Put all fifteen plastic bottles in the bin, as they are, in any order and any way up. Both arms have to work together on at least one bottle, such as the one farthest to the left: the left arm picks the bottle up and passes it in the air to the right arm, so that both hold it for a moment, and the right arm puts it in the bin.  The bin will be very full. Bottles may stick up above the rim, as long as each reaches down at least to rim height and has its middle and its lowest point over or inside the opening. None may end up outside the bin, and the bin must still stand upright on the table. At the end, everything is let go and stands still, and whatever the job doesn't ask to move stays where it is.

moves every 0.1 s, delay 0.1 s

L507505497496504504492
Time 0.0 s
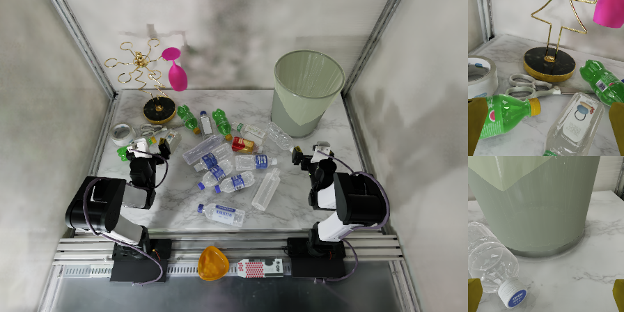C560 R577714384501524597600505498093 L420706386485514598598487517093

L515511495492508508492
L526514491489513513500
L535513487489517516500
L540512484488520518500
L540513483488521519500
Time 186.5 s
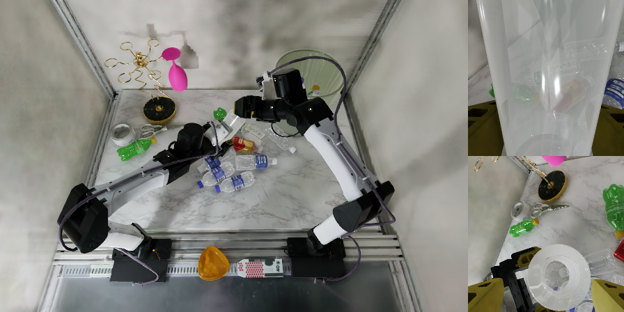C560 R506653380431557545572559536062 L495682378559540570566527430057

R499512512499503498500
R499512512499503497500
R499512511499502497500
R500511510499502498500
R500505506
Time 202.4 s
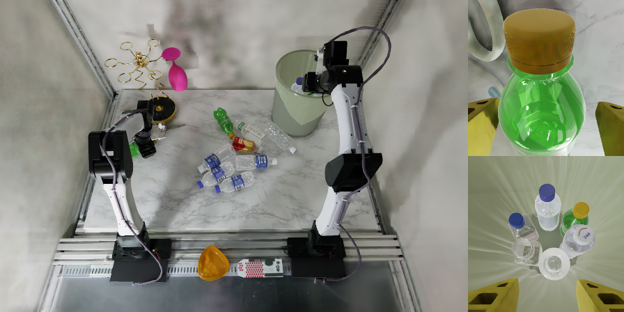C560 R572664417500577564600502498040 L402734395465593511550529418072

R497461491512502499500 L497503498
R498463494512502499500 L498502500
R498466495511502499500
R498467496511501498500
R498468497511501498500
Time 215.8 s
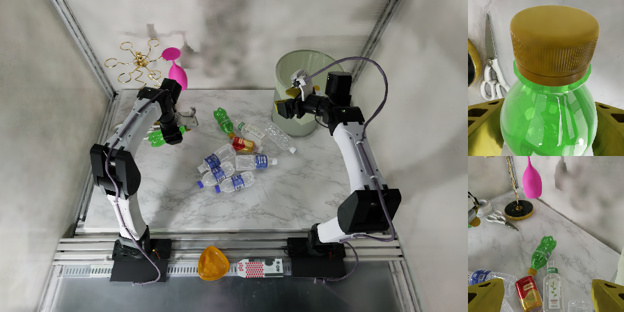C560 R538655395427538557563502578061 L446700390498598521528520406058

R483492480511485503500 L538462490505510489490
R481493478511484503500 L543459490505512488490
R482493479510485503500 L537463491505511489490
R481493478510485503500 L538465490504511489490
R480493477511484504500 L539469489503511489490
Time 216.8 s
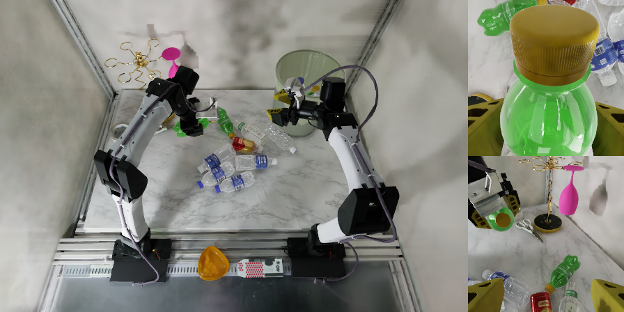C560 R529655388413527540540494591061 L472683388525593527512525404058

R482497478509485503500 L539479492502511490490
R484499479508486503500 L536480490502511490490
R486501480507487503500 L533481490501510491490
R486503481506487503500 L533480492502510491490
R487504482505488503500 L532482491502510491490
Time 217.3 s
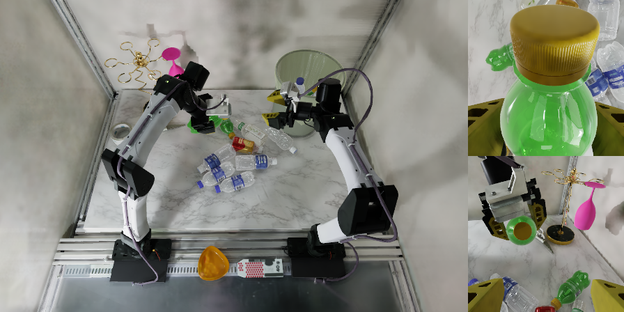C560 R524654384407521531528487595061 L485677388537589526505526404058

R488503484505489503500 L527484490501509492490
R491505486503491502500 L520487493501507494490
R492506487502492502500 L518487494502507495490
R492507488501492502500 L517489493501506495490
R492508489501493502500 L517488493501506495490
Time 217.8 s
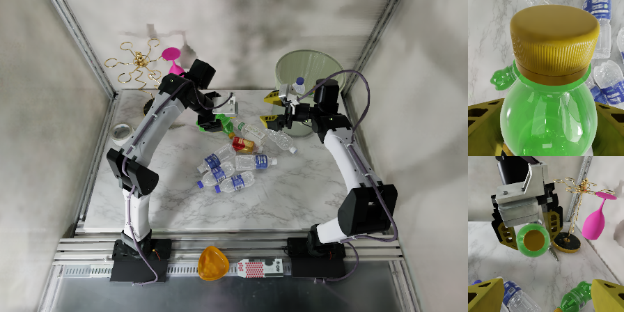C560 R522653381405518525522483596061 L492674387544586525501527404058

R492509489501493502500 L517488493502506495490
R492510490500493501500 L517488493502506495490
R492509490500493501500 L517488493502506495490
R493509490500493501500 L516488494502506495490
R494508491499494501500 L513488495502505496490
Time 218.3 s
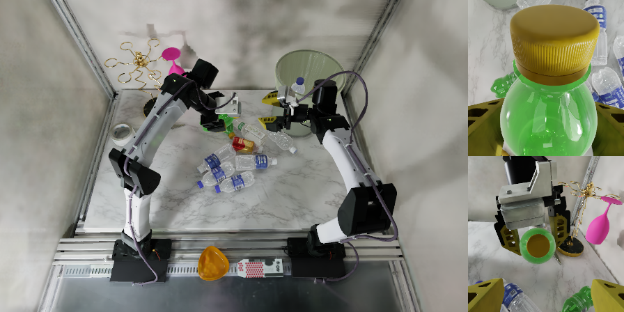C560 R520654380404517522519481596061 L495673386547585524498528404058

R495508492499495501500 L511490495502504496490
R495508492499496501500 L509491495501504497490
R496508493499496501500 L509492494501504497490
R496508493499496501500 L509491494501504497490
R497507494499496501500 L507493495501504498490
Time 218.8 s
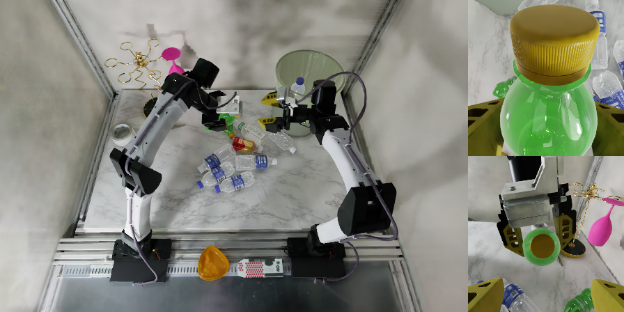C560 R520654379403516520517481597061 L496672386548584524497528404058

R498504496 L505494497501502498490
R498502497 L501498499
hold
hold
hold
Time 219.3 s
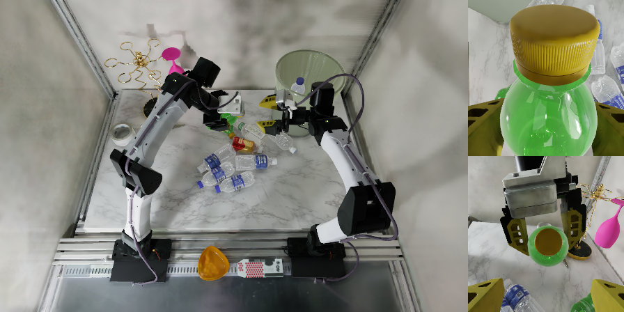C560 R519655378403515517514481597061 L498670385551583523496530405058

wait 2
R488502503
R477503505
R472504507
R480503510498504500500
R486501512498506500500
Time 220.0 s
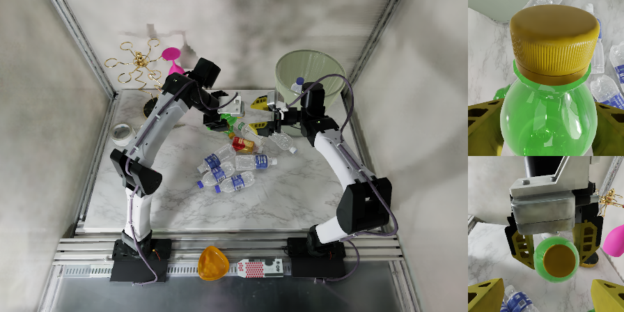C560 R511657377402515512509480598061 L498671385550583523495529404058

R489500513498507500500
R488500512498506499500
R490501511498506499500
R492500511498506499500
R493497511499505500500
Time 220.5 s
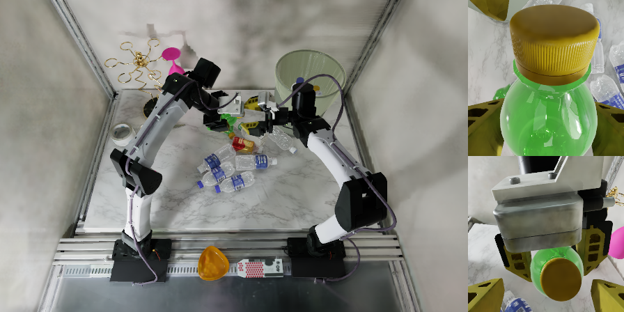C560 R506658378402516513510481598061 L498671385550583523495529404058

R493496511499505500500
R492496511499505500500
R494494510500505500500
R497491509501505501500
R500490509501505501500
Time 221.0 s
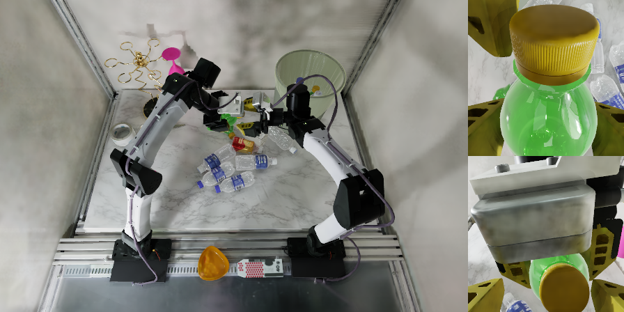C560 R503660378402516513510482598061 L498671385550583523495529404057

R501491509501505501500
R501492508500505500500
R501493508500504500500
R501493507500504500500
R501492505
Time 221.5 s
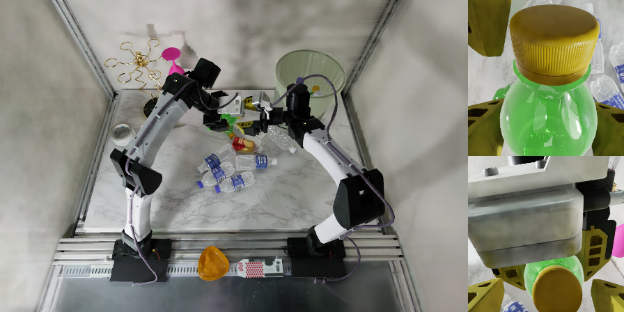C560 R503659380403516516513482598061 L498671385550583523495529404057

R500494503
R500496501
hold
hold
hold
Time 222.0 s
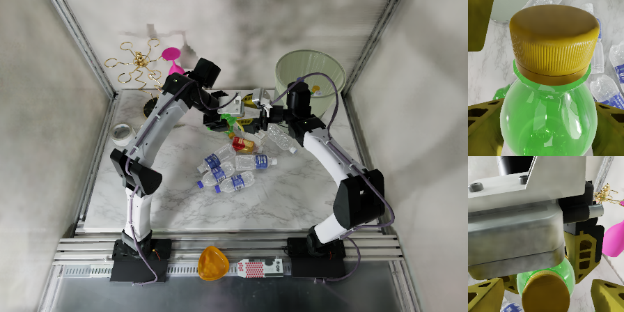C560 R503658381403516518515482597061 L498671385550583523495529404057

hold
R500500499500499500460
R500499499500499500460
R500500499500499500478
R500500499500499500493
R500500500500499500493
